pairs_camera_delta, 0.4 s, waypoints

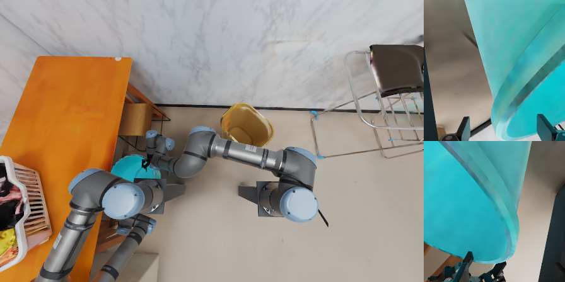R -448 225 1134, -15 89 43, 91 -4 40, 87. L -478 362 1135, 15 -54 83, -79 -57 -23, 75. Camera 1514, 0 -27 -96

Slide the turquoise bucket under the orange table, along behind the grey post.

R: position x=+2 y=-6 z=-1 rotation rx=+0.0 ry=+0.0 rz=+0.1 grip=+1 | L: position x=+0 y=-4 z=+5 rotation rx=-0.1 ry=-0.1 rz=-0.4 grip=-1
